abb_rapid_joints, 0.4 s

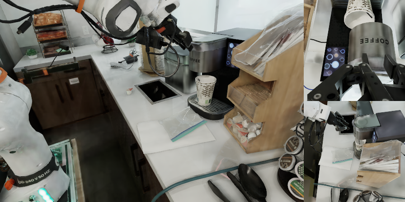R joints -2 -16 7 -139 11 169 -11, 611 42 315, 71 7 -70, -10 100 1, 28. Camera 206 -541 486, 33 80 -49, 90 -42 -9
MoveAbsJ [-1.9,-16.2,6.6,-139.1,11.5,168.7,-11.4], vmax, fine, tool0;
g_MoveTo 28.5;

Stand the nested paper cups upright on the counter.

MoveAbsJ [18.9,-7.5,-12.1,-145.7,27.0,184.9,-28.1], vmax, fine, tool0;
g_MoveTo 84.2;
